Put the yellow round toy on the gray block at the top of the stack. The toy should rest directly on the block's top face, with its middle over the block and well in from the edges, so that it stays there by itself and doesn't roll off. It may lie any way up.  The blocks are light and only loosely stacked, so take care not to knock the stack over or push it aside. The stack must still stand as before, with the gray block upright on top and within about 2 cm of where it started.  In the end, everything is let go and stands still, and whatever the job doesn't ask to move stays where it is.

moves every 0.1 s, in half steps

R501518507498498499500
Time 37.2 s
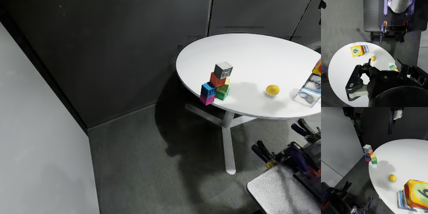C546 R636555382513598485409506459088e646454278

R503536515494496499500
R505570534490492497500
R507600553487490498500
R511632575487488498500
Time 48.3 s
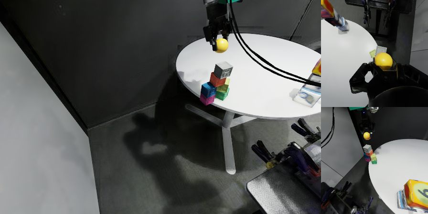C546 R563583412521592468417500445061e607491333

R525520459
R530528455
R525524463
R521528468
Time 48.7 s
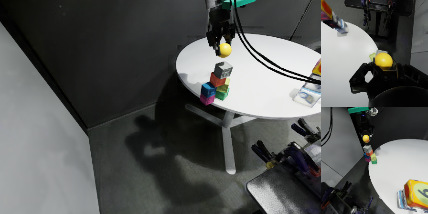C546 R566587407522592466417500445061e608488331

R516528477505500503490
R514528482505500503490
R510526485505498503490
R508520488505498503490
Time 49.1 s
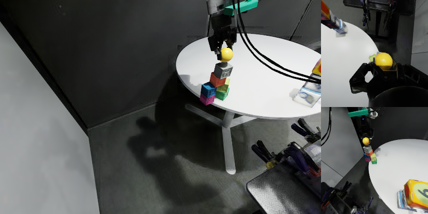C546 R567591405522592466417500445061e609487330

R506518492505498503490
R504518493505498503490
R503518495505498503490
R503520495505498503490
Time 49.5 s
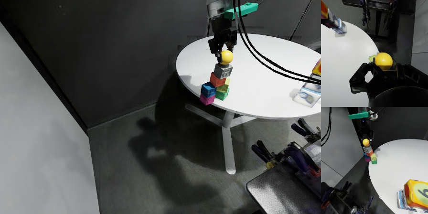C546 R568593404522592466417500445061e609487330

R502514496505498503490
R501510498505498503490
R501506498505498503490
R500504500505498503490
R500504500505498503490
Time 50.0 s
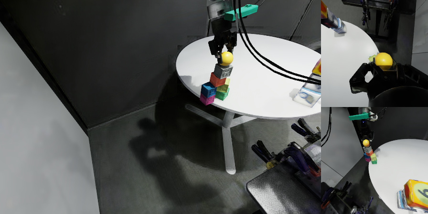C546 R568594404522592467417500445061e609486330

R501504498505498503490
R502504496
R503500495
R502498496
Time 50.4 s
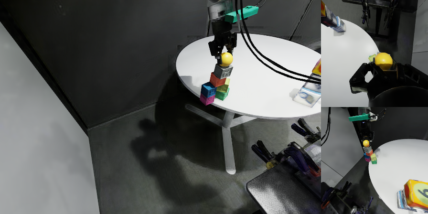C546 R568595404521593468417500445061e610485329

hold
hold
hold
hold
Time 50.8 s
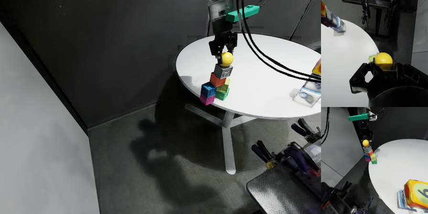C546 R568594403521593469417500445061e610485328

R501502503
R501502503500500500528
R500500504500500500528
R500500504500500500528
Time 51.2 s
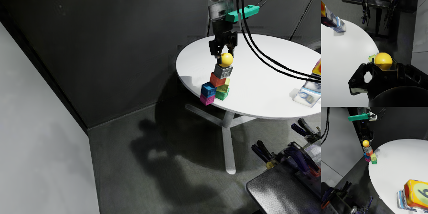C546 R568594403521593469417500445073e610485328

R501500503500500500520
R500494504500500500512
R499486506
R497464510
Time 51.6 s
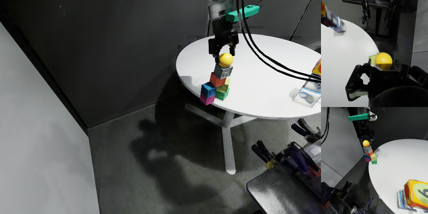C546 R568594403521593469417500445089e610484328

R494444512
R493422514
R494408512
R495410509
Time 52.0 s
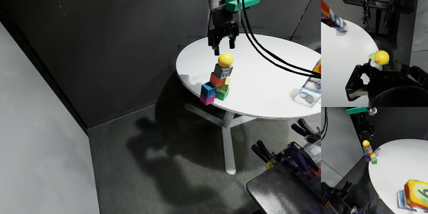C546 R566585406520593470417500445089e611483327

R497418510
R499440506
R500458504
R502476501496500496500
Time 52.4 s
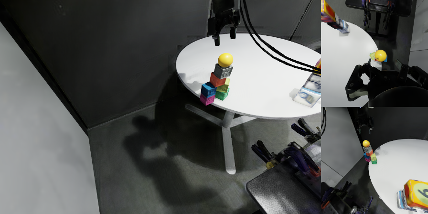C546 R565576407519594471417500445089e611482327

R504486500496500496500
R505492498496500496500
R505494498496500496500
R505494498496500496500
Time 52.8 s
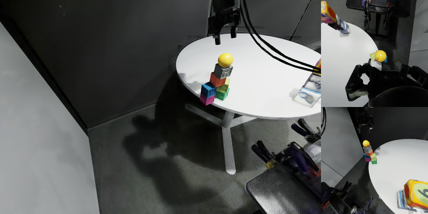C546 R566575407520593470417500444089e611482327

R502496501
hold
R497502505
R498504504
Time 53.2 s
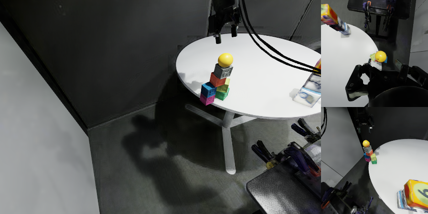C546 R566575407521593469417500444089e611483327

R499504502
hold
hold
hold
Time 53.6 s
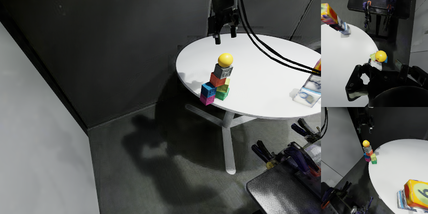C546 R566575407522593469417501444089e610484328

hold
hold
hold
hold
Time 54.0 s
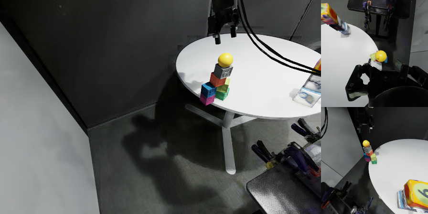C546 R566575407521593469417501444089e610484328

hold
hold
hold
hold
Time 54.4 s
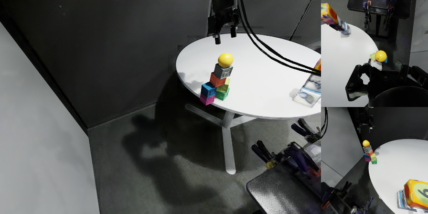C546 R566575407521593469417501444089e610484328

hold
hold
hold
hold
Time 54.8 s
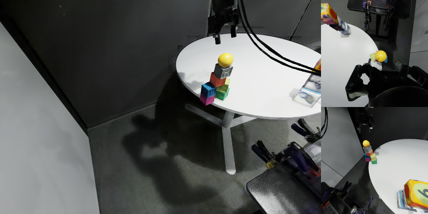C546 R566575407521593469417501444089e610484328

done
